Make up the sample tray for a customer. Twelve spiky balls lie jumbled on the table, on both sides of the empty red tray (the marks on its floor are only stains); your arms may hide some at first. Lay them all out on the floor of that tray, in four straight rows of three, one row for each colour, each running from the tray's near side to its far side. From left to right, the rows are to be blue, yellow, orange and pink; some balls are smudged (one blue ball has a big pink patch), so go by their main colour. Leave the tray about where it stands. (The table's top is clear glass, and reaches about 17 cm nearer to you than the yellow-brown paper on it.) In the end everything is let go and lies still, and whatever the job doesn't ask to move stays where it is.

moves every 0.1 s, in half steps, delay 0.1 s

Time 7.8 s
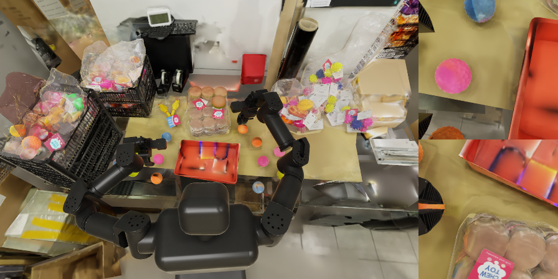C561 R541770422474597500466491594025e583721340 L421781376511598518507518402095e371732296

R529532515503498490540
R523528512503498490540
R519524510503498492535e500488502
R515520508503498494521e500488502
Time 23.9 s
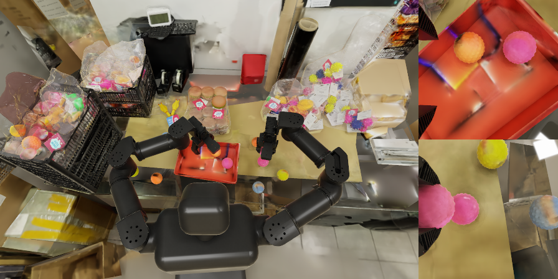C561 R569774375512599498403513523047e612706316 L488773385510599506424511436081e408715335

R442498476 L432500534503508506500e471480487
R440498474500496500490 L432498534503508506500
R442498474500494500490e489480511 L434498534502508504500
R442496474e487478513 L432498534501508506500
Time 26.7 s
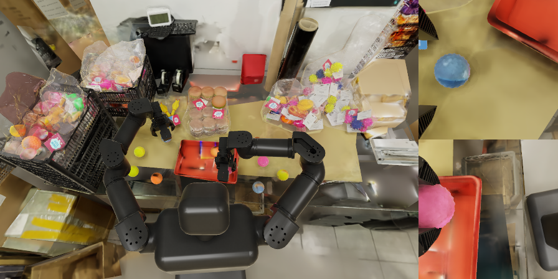C561 R520777354512599499401512513047e594696333 L433780412495599511408500460081e406712334

Re494490501 L500504498
L500504498
L498504498
hold
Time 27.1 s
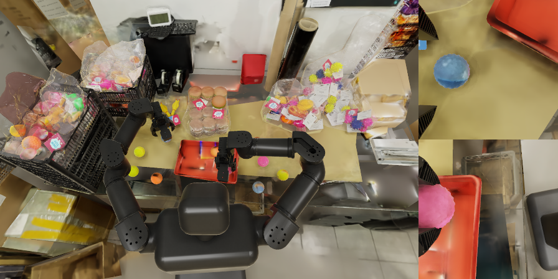C561 R520777353512599499401512512047e593695333 L433780412495599511408500460081e406713334

hold
hold
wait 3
R500522502 L502520500
R502544502 L504540502
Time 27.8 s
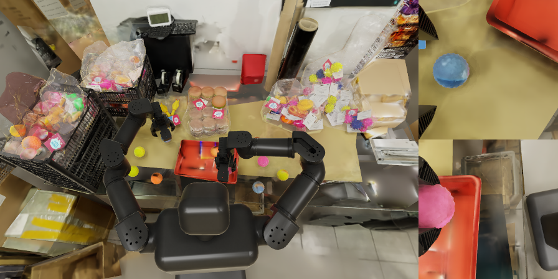C561 R519778354511599500401511512047e593696333 L433781412495599511408500461081e406714334

R504564500 L502556502
R504570500 L502560504
R504562498 L500554504
R504550498 L500544502
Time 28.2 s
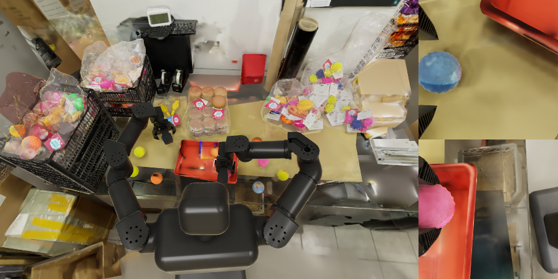C561 R520791354511599499401511512047e592700335 L433793412495599511408500461081e408717335

R502532500e497528506 L500526502500500500460
R502520500e500522504 L500516502500500500460
R500510500498500500517 L502506502500500500460
R500504502500500500517 L502502500500500500460
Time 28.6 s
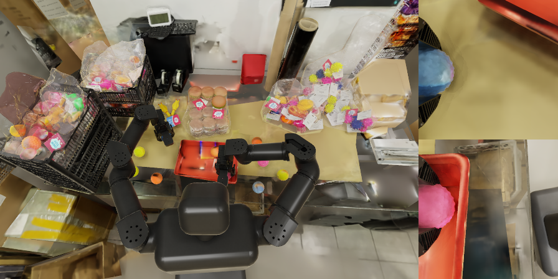C561 R520795353512599499401512512048e591704336 L432796413495599511408500461049e409719335

R500504502500500500515 L502502500500500500460
R500502502500500500506 L502502500500500500460
R500482502 L502484500500500500460
R498460502 L502464500500500500460
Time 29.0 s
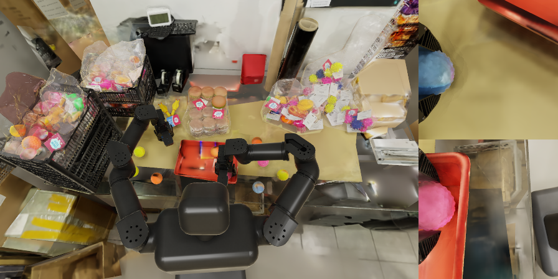C561 R520795353512599498401512512062e592703335 L433796413495599511408500461046e409718335

R500428502502498502500 L502434502
R502410500502496504500 L504412504
R523416494503494508520 L520408496
R544430484503492510520e565494446 L537412488
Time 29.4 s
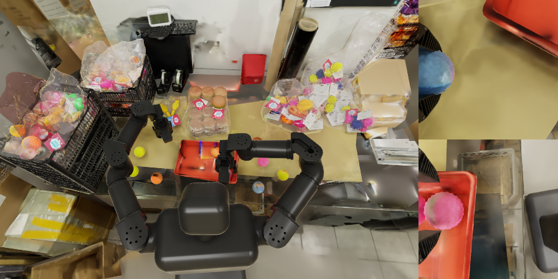C561 R522779352509600499401509509066e597699330 L434782412495599510408499460046e407714335

R558456478501494508516e570508440 L550438479
R556476477501494508507 L554462477
R561492476501494506500 L555484471e487504493
R563500476501494506500 L557492471
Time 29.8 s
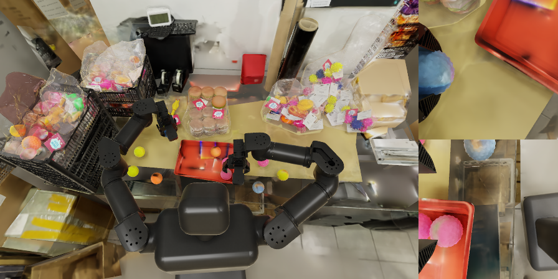C561 R535773347503600500400503504082e611701317 L445773406495599511408500460046e403711333

R563506474499496506500 L557500469
R561508474499496508500 L555502469
R561510476501494508500 L555504469
R561512476501494506500 L557506469
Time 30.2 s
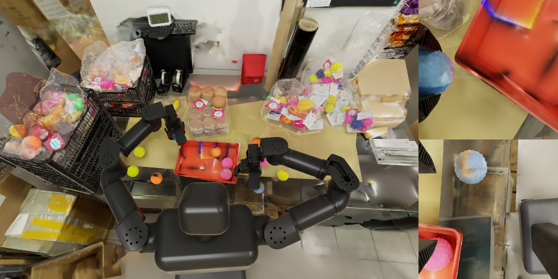C561 R546775342498600500400498500082e619704305 L455774401495599511408500460046e402712333

R536508485 L536502481
R531510489500500504500 L532502485e508486503
R538514486502498504500 L532504485e508484503
R540514486500498504500 L536502481
